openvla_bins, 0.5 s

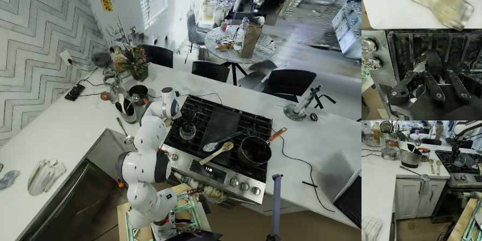R -22 31 1167, 17 61 77, 38 -76 52, 26. Camera 1097, 0 -57 -82

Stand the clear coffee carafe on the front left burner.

128 128 128 128 127 129 144
